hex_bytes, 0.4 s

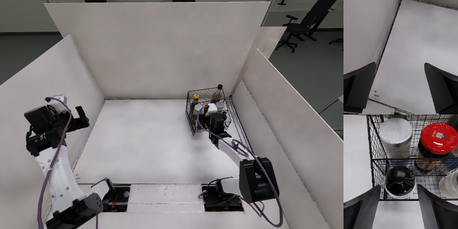R 200 694 518, -17 39 90, 98 0 18, 68. L -466 512 381, -25 46 85, 96 0 28, 92. Camera 850, -1 77 63, 100 1 0

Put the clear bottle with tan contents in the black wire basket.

9137FE6A27F684D8033F1800800800800800800000
